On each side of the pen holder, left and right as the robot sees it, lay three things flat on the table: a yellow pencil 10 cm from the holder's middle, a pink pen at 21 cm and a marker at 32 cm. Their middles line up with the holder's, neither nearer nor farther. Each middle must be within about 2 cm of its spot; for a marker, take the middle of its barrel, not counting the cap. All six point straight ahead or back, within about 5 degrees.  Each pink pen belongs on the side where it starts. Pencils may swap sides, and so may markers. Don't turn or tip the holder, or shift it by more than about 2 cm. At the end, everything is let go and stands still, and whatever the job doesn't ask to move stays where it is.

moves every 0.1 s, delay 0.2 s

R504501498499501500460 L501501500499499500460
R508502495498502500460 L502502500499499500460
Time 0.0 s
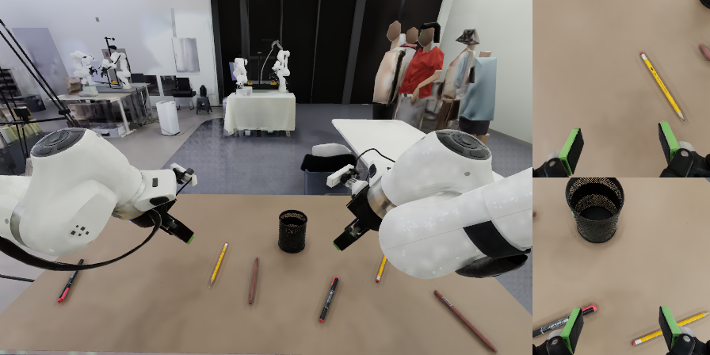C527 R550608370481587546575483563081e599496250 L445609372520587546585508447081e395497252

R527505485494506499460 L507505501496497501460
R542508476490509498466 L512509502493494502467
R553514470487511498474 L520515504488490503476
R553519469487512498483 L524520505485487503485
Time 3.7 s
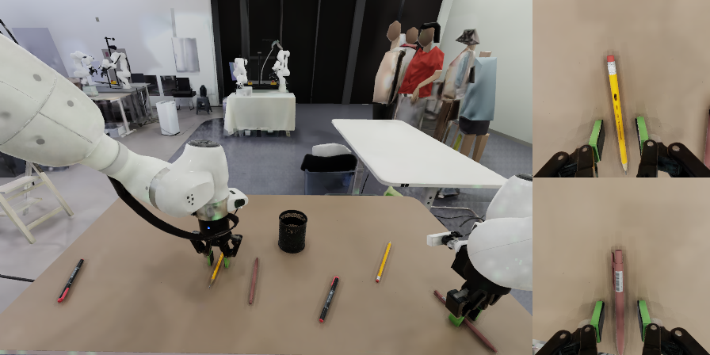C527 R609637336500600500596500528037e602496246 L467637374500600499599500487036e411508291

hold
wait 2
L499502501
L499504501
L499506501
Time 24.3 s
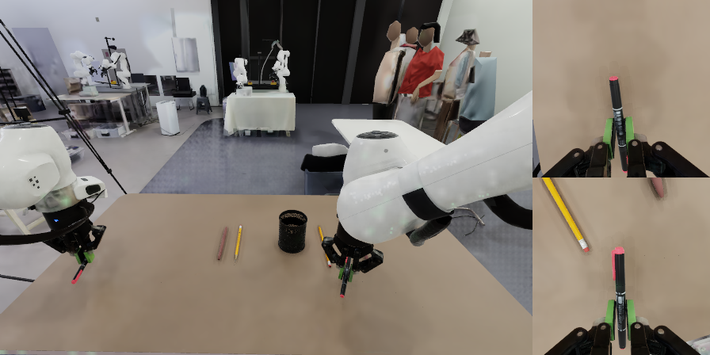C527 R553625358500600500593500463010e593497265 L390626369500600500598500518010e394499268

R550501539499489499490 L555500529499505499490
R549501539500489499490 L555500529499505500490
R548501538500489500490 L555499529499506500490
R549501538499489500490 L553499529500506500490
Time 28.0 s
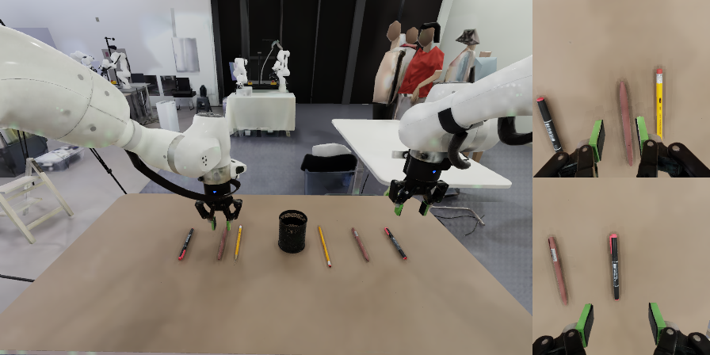C527 R603608394499600500600501499061e599502281 L471628404500600500600500499036e416519304

R503500500 L514500506
L502499502
hold
hold
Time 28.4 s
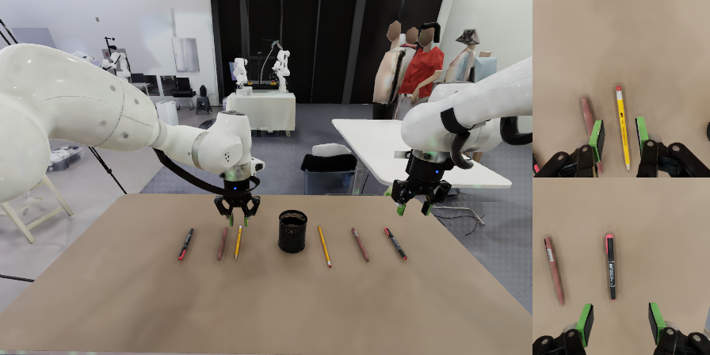C527 R604608394499600500600501499061e600502281 L478628406500600500600500499036e421524308

hold
L501507500
L501513500
L501518500
L501517501
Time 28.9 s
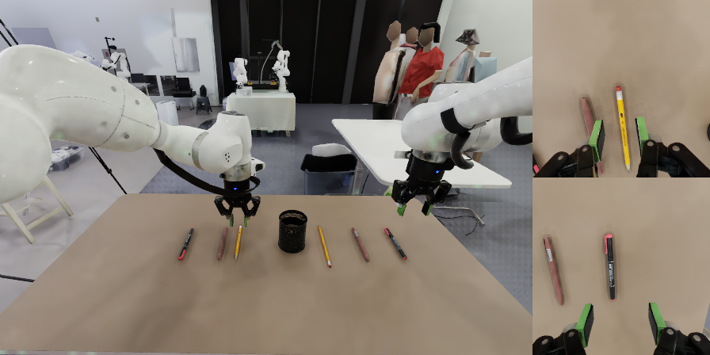C527 R604608394500600500600500499061e600502281 L478630406499600500600501499036e421525308

L500512501
L500508501
L500504501
L500503501
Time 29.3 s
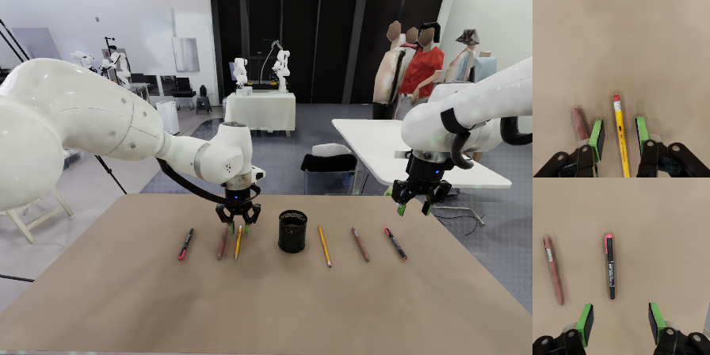C527 R604608394500600500600500499061e600502281 L478636406500600500600500499036e422526310

L500502501
hold
hold
hold
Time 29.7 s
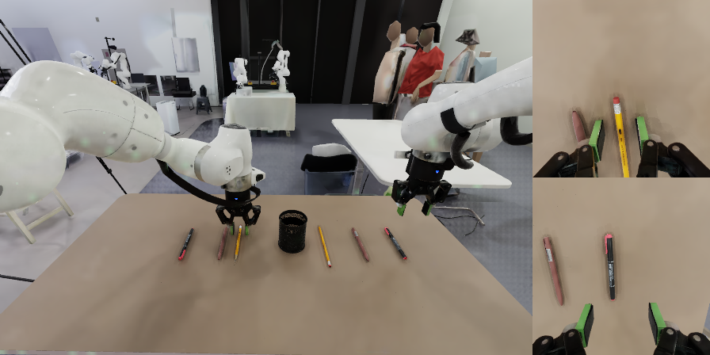C527 R604608394500600500600500499061e600502281 L479637406500600500600500499036e422527310

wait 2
L500500500500500500464
L500501500500500500464
L500501500500500500468
L499501499499500500477
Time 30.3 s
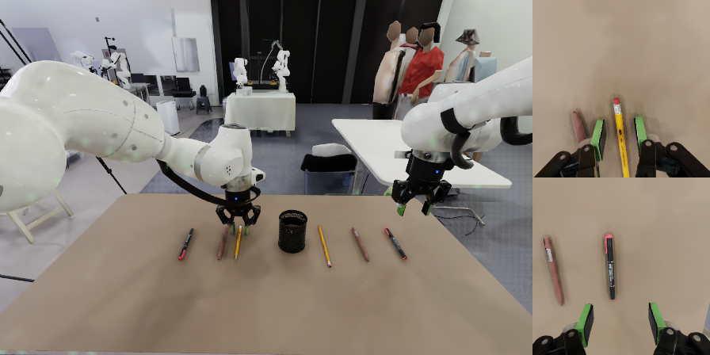C527 R604608394500600500600500499061e600502281 L479637406500600500600500499024e422527310

L498502499499500500486
L499502499500500500494
L500502500500500500494
L500502500500500500494
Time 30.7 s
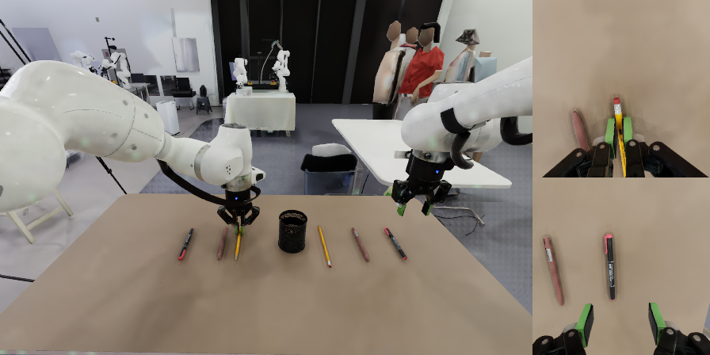C527 R604608394500600500600500499061e600502281 L479636406500600500600500499006e422526309

L500502500
L500502500
L500495500
L500488500
L505475499500500498494
L511466499499500496494
L522477498499500493494
L530492499499500490494
L532506499500501490494
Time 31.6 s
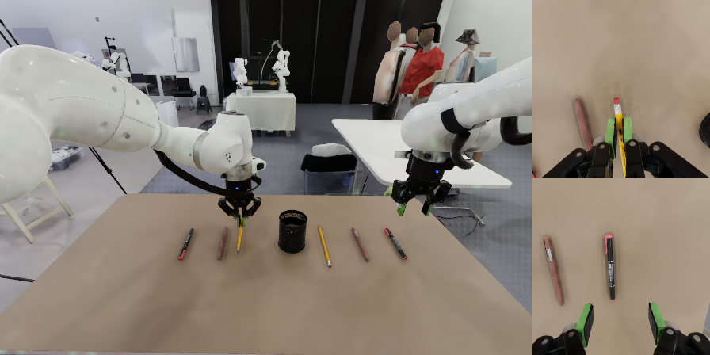C527 R604608394500600500600500499061e600502281 L483626406504600500600496500006e421524308

L529507500500501491494
L518513500500500494494
L510520500500500496494
L503517501
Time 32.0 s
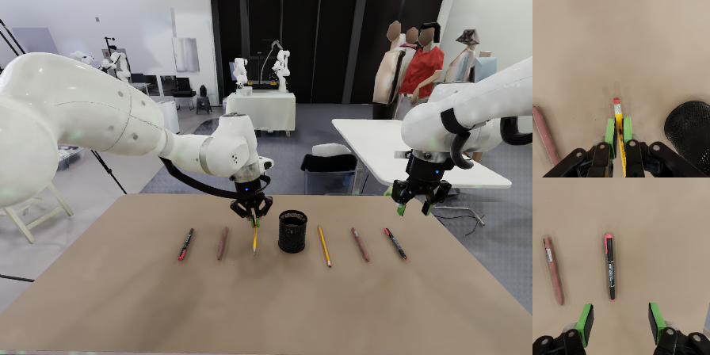C527 R604608394500600500600500499061e600502281 L493630406516599500599484500006e422526310

L503508501
L502500500
L502501500
L502501500
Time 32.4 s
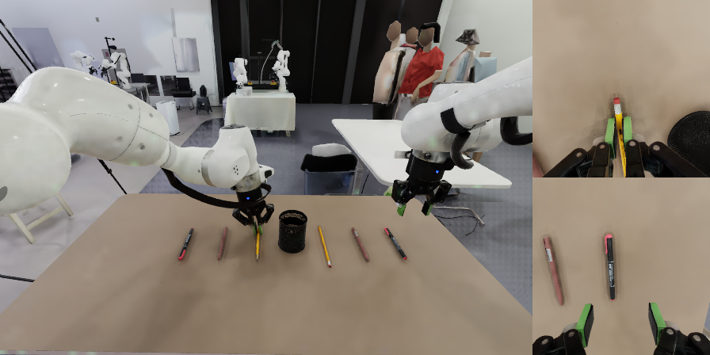C527 R604608394500600500600500499061e600502281 L494636406517599500599483500006e423529311

L503499501
L503499500
L503499500
L502499500
L502499501
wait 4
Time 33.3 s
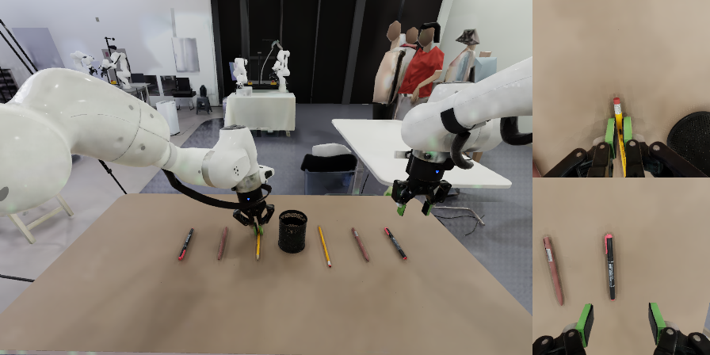C527 R604608394500600500600500499061e600502281 L494636406518598500598482499006e423529312

L500499500500500500520
L500499500500500500520
L500500499500500500518
L500500499499500500510
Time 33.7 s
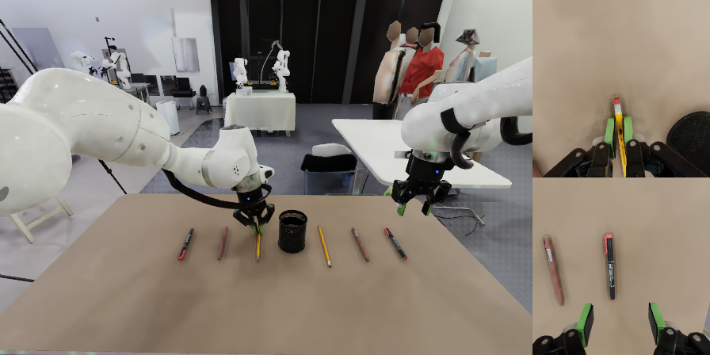C527 R604608394500600500600500499061e600502281 L494636406518598500598482499016e423529312

hold
hold
hold
hold
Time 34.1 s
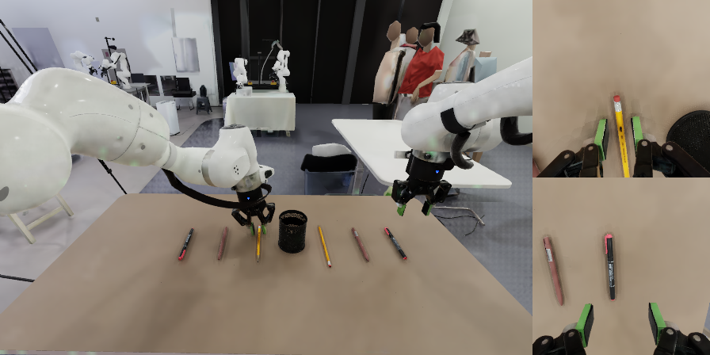C527 R604608394500600500600500499061e600502281 L494636406518598499598482500026e422529312

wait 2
L500495501500500501534
L500489500500500501534
L496469500500500503531
L491452499501500506523
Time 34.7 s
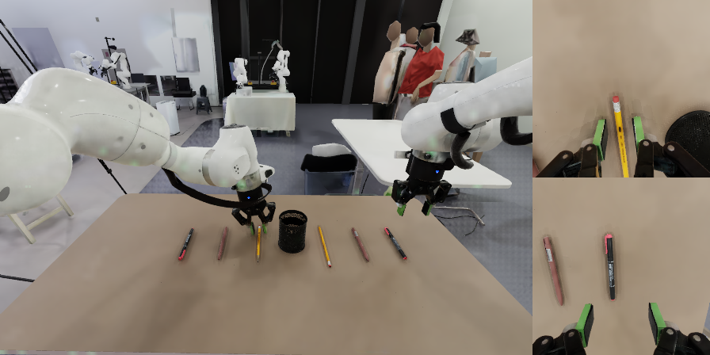C527 R604608394500600500600500499061e600502281 L495634406518598499598482499037e422528311

L484447499500500511514
L483455498500500513506
L488478501500500510500
L492491501500499506500
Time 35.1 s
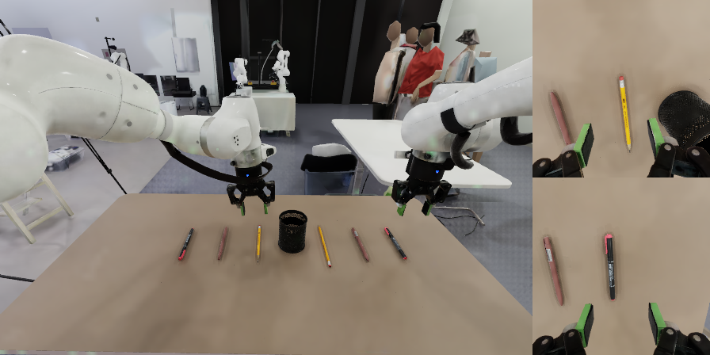C527 R604608394500600500600500499061e600502281 L490614406505600499600495499060e422524307

L495501500
L498500501
hold
hold
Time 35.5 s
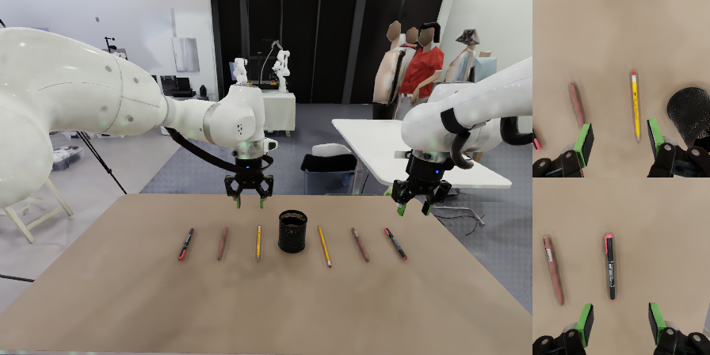C527 R604608394500600500600500499061e600502281 L488612406501600499600499499060e424524307

hold
hold
hold
hold
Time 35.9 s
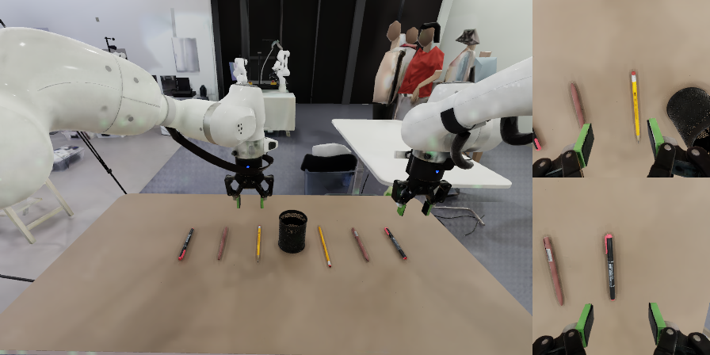C527 R604608394500600500600500499061e600502281 L488612406500600499600500500060e424524307

hold
hold
hold
hold
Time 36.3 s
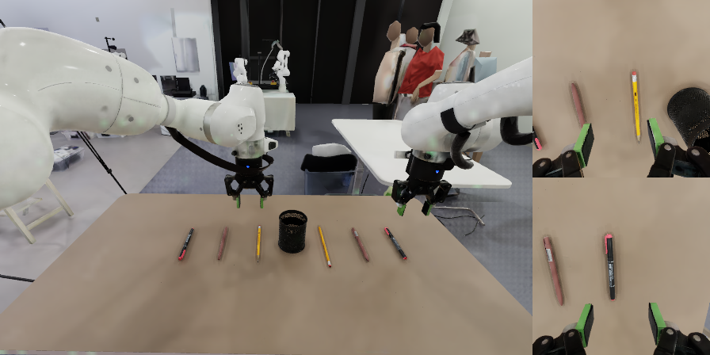C527 R604608394500600500600500499061e600502281 L488612406500600499600500500060e424524306

hold
hold
hold
hold
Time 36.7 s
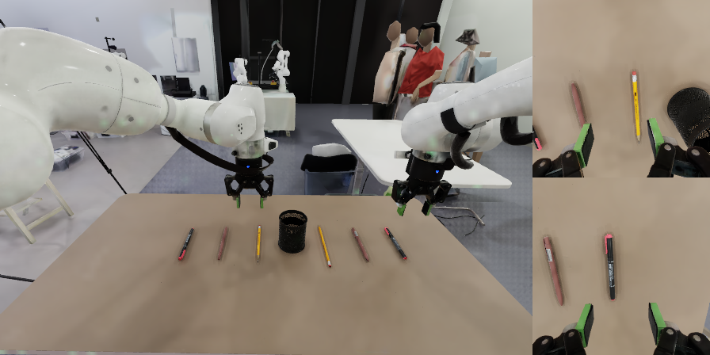C527 R604608394500600500600500499061e600502281 L488612406500600499600500500060e424524306

done
